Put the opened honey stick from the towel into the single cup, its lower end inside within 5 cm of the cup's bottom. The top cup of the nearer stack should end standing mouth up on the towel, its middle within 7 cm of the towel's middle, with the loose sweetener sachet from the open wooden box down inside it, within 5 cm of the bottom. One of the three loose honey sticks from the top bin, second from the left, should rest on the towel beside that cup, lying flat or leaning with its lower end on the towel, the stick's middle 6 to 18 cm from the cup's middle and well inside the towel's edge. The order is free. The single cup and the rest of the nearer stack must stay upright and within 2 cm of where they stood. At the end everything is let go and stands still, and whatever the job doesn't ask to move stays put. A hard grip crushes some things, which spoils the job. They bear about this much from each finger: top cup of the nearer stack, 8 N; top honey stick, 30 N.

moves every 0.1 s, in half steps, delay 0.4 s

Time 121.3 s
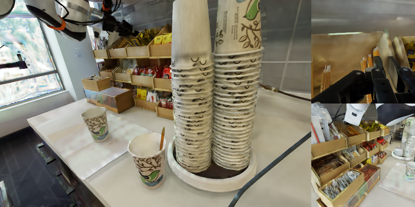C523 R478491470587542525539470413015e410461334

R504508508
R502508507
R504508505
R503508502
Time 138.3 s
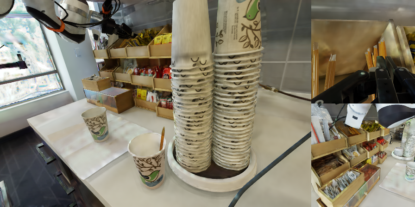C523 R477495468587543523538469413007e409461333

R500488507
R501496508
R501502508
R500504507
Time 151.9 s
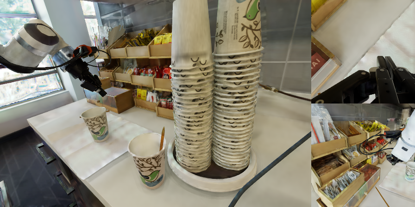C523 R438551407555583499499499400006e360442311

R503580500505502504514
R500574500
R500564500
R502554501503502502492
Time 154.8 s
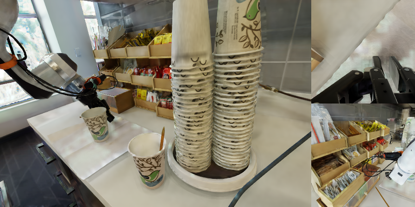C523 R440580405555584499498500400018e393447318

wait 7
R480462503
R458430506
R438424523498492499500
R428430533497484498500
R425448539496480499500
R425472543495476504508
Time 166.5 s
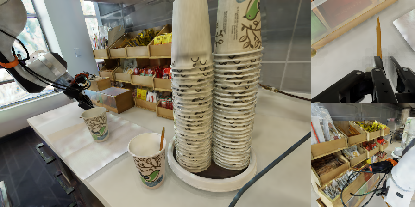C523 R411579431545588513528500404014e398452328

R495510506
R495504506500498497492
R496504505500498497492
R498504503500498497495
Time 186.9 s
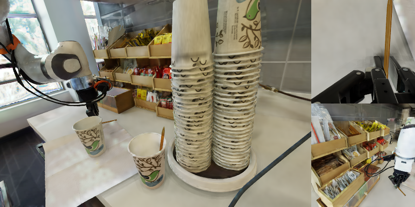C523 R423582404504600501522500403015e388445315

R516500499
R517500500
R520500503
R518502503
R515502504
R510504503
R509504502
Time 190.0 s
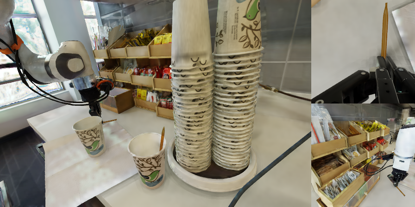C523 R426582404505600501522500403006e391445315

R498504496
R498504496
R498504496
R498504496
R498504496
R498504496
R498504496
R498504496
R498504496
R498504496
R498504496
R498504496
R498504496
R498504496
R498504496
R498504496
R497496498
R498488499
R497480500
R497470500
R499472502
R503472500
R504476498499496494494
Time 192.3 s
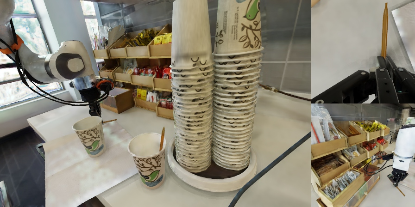C523 R426582404504600501521500402006e391445315

R505480496499496494514
R505480496499498494500
R506482495
R506484495499498494493
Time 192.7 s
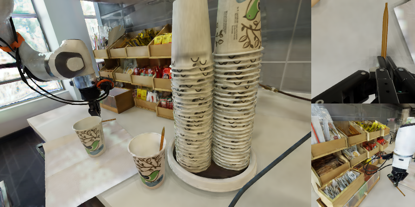C523 R425581405502600502521501402006e390445315

R504488495498498496485
R501494496500498497489
hold
R500504497
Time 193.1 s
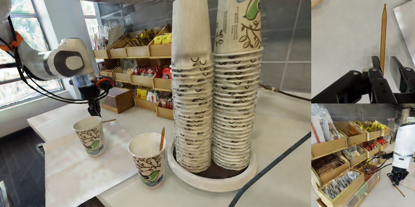C523 R425580405503600502521501402019e388445315

R500506497
R498506499
R499504502
R498502503
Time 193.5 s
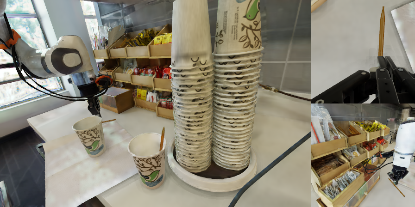C523 R426578405505600501522500403005e385444315

R499502504
R499502504
R499502504
R499502504
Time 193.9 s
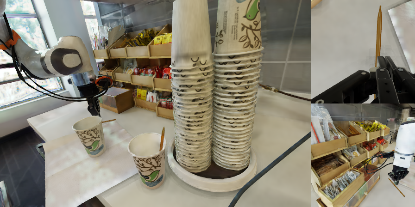C523 R426578404505600501522500403006e385444315

R499502504
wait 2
R495504504500502500514
R491506506500502500512
R492512504500502500508
R494516505
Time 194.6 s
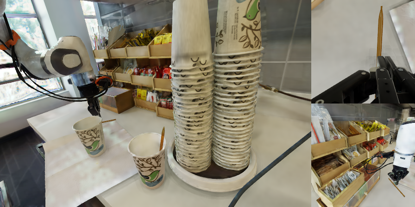C523 R426578404505600501522500403006e385444315

R495514504
R496516505
R499516504
R500514503
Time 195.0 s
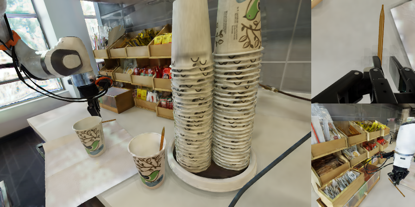C523 R425579404504600502523501403018e386444315

R500514503
R500512503
R500512503
R500510503
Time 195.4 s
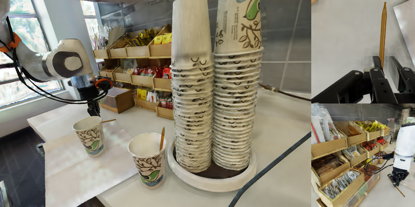C523 R425581405504600502523501403018e388445315

R500510503
R500508503
R500508503
R500508503
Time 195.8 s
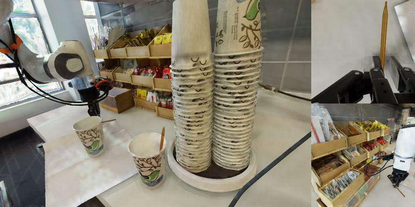C523 R425582405504600502523501403018e390445315

R500508503
R500508503
R500508503
R500508503
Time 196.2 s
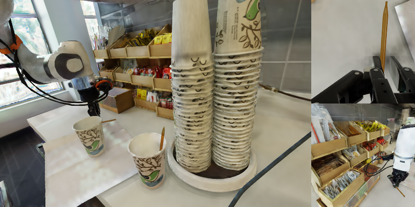C523 R425582405504600502523501403018e390445315

R500508503
R500508503
R500508503
R500508503
R500508503
R500508503
R500506503500504500488
R500506503500504500488
R500506503500504500492
R500506500
R500506500
R500506500
R500506500
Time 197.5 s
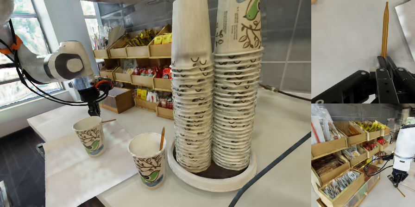C523 R425582405505600502522501402006e390445315

R498506499
R498506499
R498506499
R498506499
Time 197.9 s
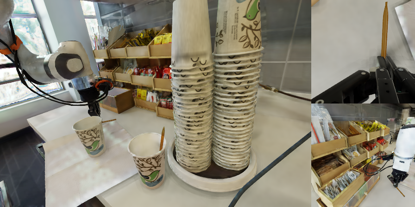C523 R425582405505600502521501402006e390445316

R498506499
R498506499
R498506499
R498506499
R500500500
R499494502
R499488502
R499482502
R499476502
R500470503
R503470502
R506472499
R506476495495496496495
R506478495495496496514
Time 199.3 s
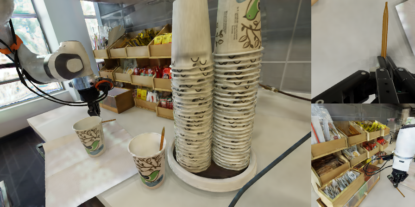C523 R424582405504600502520501402006e390445316

R508480493
R506480495
R505486494497498498492
R502492497498500499485
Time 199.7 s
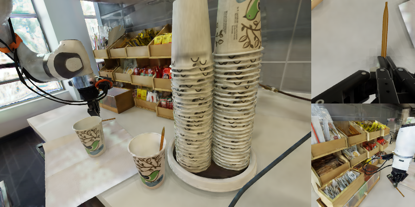C523 R424581406504600503520502402005e389445316

R500498497500500500489
hold
R498504499
R498504499
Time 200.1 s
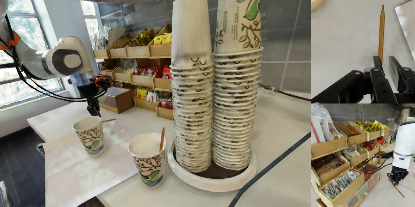C523 R425578406505600501522500402012e387444315

R498504499
R497504500
R497504500
R497504500
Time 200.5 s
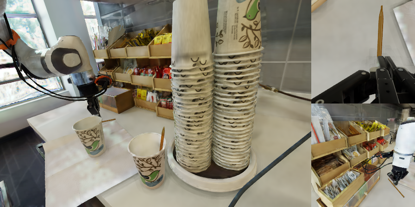C523 R425578405505600501522500402005e386444315

R497504500
R499504502
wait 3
R499496504503500492514
R499490504505500484512
R500488503506500475508
R504486498507502465500
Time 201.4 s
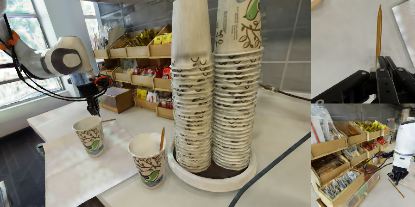C523 R425578405505600501522500402005e386444315

R506486495506504459500
R505486494505504456500
R505486494507504458500
R505488496508504456500
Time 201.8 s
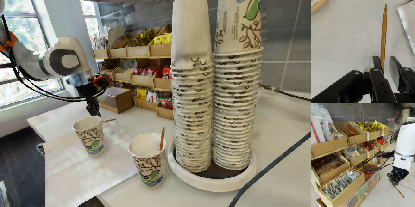C523 R424578407509600504523502403018e384444315

R508488496510504457500
R510488497510504457500
R511488498511504458500
R512488501513504457500
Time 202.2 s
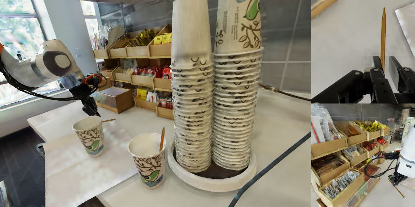C523 R424578407526596506523500403017e379443315

R512488501513504457500
R512486501511504458500
R509486504513504460500
R510488507515504461500
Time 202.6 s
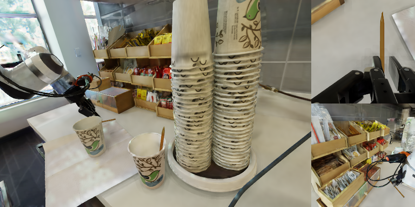C523 R424577407544589510523499403017e375443316

R504490511515502464500
R500496513515502466500e593516510
R495500516513502480500
R494504515510502490500
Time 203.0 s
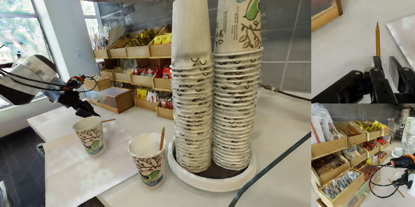C523 R425576405562577512522497403017e375443317

R496502515508500499500
R502498514508500499500
R506494515507500498500
R504492515507500498500
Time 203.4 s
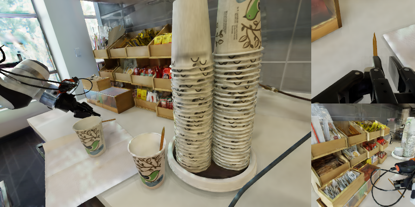C523 R425575405574566514522497402017e383444317

R502494514507500498500
R502494511
R501496508
hold
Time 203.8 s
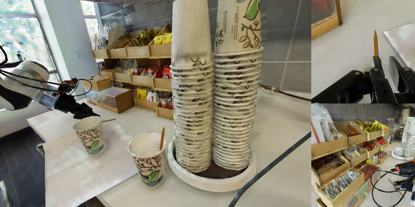C523 R425576405574565515521498402017e386445317

hold
hold
hold
hold
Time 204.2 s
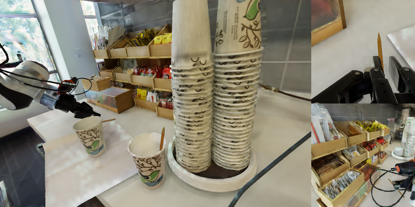C523 R425575407575564517521500402017e386445318

hold
R500510497
R500518497
R498520499
R497524498
R497524498
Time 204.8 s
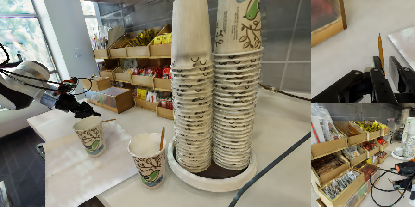C523 R425575407575564517521500402017e387445318

R496522499
R497518500
R496516502
R498516503
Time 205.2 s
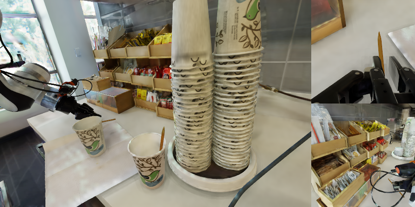C523 R426577407575563517522500402017e391446319

R498514503
R499512502
R497508500
R497508500500502503488
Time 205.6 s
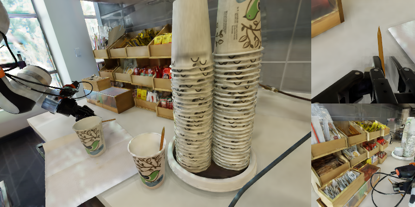C523 R426580406575564517522500402017e395448320

R496508499499502504488
R497508498499500504492
R498506496
R496506495
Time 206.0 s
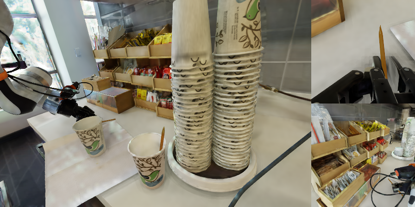C523 R426581407576563517522500402015e397449321

R496506495
R496506495
R496506495
R496506495
R496506495
R496506495
R496506495
R496506495
R496506495
R496506495
R496506495
R496506495
R496506495
R496506495
R496506495
R496506495
R496506495
R496506495
R498496496
R497484498
R497472498
R497460498
R498460499
R504464498497498490495
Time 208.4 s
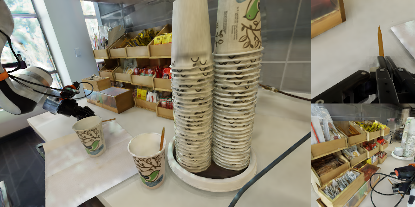C523 R426581407575564517521501402006e397449321

R505470496498498489514
R504478495497498490500
R504480495496498492500
R502482494496498492491
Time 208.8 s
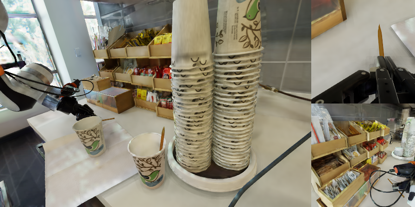C523 R425579408572568516520502402006e394447319

R504482495498498493485
R505486494498500493490
R504490495
R502496497
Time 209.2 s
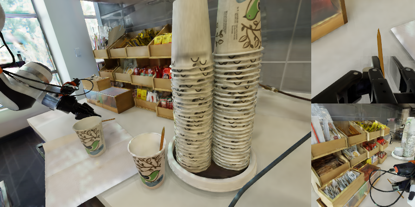C523 R425578408573567516521502402018e392446318

hold
hold
R500504503
R499504502
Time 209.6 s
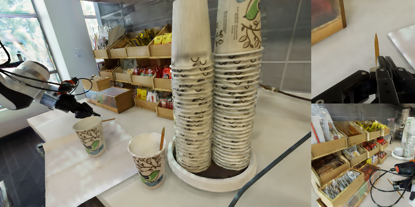C523 R425576407575564516521500402006e388445318

R499504502
R498504503
R498504503
R498504503
R498504503
R498504503
R500502503
hold
R503498502
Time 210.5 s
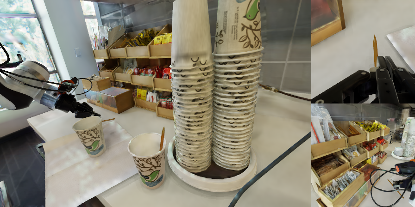C523 R425575407575564516521500402006e387445318

R505496504
R505496504
R503498502
hold
